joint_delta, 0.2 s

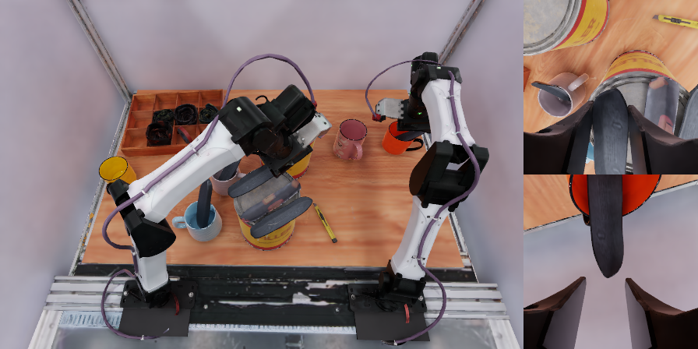R joints -9 125 124 -72 17 -93, 465 -465 165, 22 -33 -92, 96 -10 26, 40. L joints -53 108 123 -75 -6 7, 262 -15 256, 36 -34 -87, -83 -54 -13, 36. Camera -118 12 854, 51 2 -86, 2 -100 -2

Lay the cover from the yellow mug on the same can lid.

R499507510502502495499 L500503499490500500464
